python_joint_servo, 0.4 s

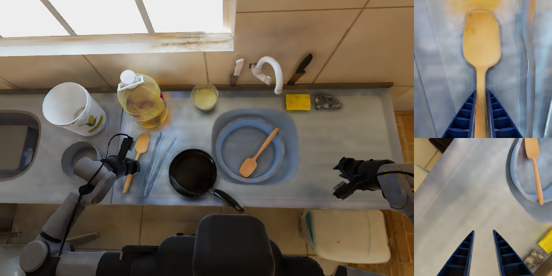R joints -92 -120 92 -107 64 -67 -40, 308 -437 110, 18 17 -97, 70 67 24, 30. L joints 1 83 1 -119 -104 -65 -104, 354 373 17, 37 -9 -93, -24 -97 0, 18. Camera 150 -15 1054, 29 7 -95, 2 -100 -7
right.servo_j([-1.602, -2.094, 1.614, -1.860, 1.116, -1.167, -0.694])
right.gripper.move(0.030)
left.servo_j([0.016, 1.457, 0.018, -2.075, -1.815, -1.133, -1.823])
left.gripper.move(0.018)

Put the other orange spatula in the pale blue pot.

left.servo_j([0.091, 1.486, 0.108, -2.143, -1.793, -1.143, -1.862])
left.gripper.move(0.000)
